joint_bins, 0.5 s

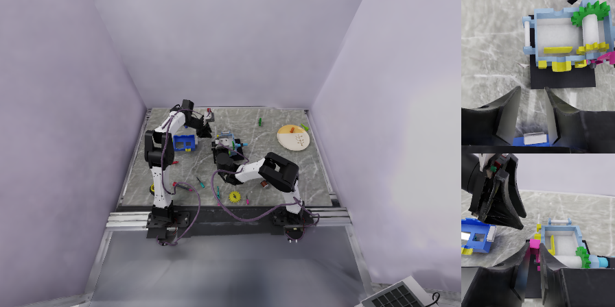R joints 61 116 58 58 53 0, 357 60 156, 99 14 1, 14 -99 -1, 14. L joints -10 125 105 -49 52 64, 454 110 115, 8 -81 -57, -100 -9 0, 36. Camera -196 22 937, 53 -3 -85, -2 -100 2

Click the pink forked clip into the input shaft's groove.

128 132 127 128 127 131 0 128 127 127 129 128 128 108
